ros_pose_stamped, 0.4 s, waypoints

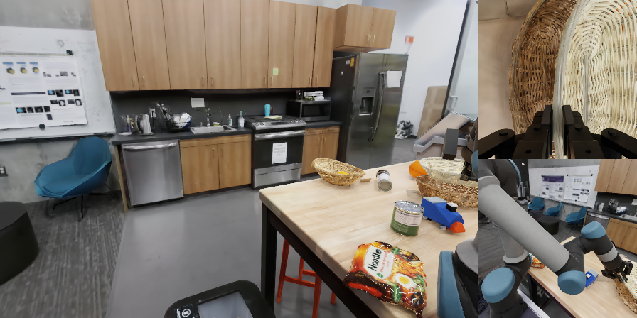R 328 -421 124, 27 -59 -76, 33 -69 65, 7. Camera 76 510 399, 84 -45 -30, -48 -88 -2
pose: {position: {x: 0.3284, y: -0.4207, z: 0.1239}, orientation: {x: 0.916, y: 0.206, z: 0.073, w: 0.337}}
gripper: {position: 0.0072}

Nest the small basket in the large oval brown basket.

pose: {position: {x: 0.3291, y: -0.4201, z: 0.0901}, orientation: {x: 0.913, y: 0.210, z: 0.076, w: 0.341}}
gripper: {position: 0.0022}
